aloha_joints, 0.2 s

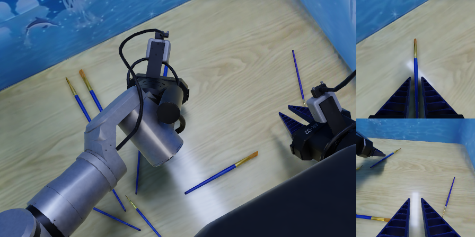R joints 43 -31 3 -138 -19 29 -84, 267 -279 111, 81 12 -57, 14 -99 -1, 23. L joints -63 13 -72 -64 27 43 43, 475 -112 33, 52 -39 -76, -59 -80 0, 21. Camera 149 30 874, 26 -14 -95, -48 -88 0
[-1.097, 0.234, -1.254, -1.125, 0.475, 0.756, 0.755, 0.21, 0.750, -0.548, 0.057, -2.414, -0.334, 0.498, -1.462, 0.22]

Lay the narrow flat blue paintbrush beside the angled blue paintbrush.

[-1.084, 0.210, -1.264, -1.069, 0.466, 0.720, 0.762, 0.21, 0.750, -0.548, 0.057, -2.414, -0.334, 0.498, -1.462, 0.21]
